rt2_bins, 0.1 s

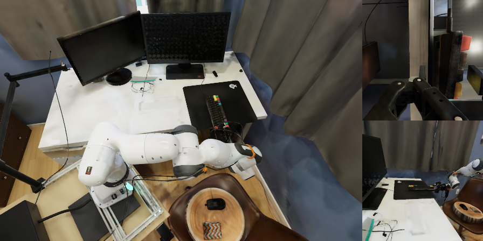R 658 -100 18, 36 93 0, 0 0 100, 60. Camera 26 -446 1039, 37 44 -81, 77 -64 0

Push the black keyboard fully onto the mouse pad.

0 128 128 128 128 128 128 81
